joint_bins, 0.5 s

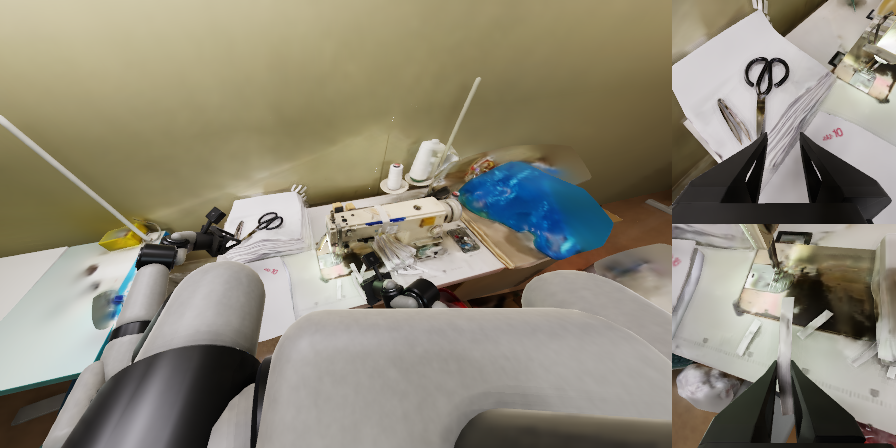R joints 30 36 -28 -141 17 56 10, 344 -24 57, 48 39 -78, 49 -86 -13, 16. L joints 21 47 35 -107 11 25 -67, 475 433 148, 58 -44 -68, -61 -79 -1, 39. Torso joints 693. Base. Camera 63 61 669, 68 2 -74, 0 -100 -2

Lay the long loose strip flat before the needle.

146 86 111 145 90 133 134 0 128 128 128 128 128 128 128 112 128 128 128 128
